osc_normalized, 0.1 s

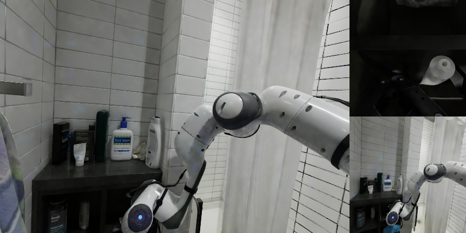R 641 288 17, 70 -18 -69, 24 97 -1, 63. Camera -16 533 585, 84 -54 -9, -53 -84 9

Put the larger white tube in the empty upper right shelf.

[0.000, 0.000, 0.000, 0.000, 0.000, 0.000, -0.40]
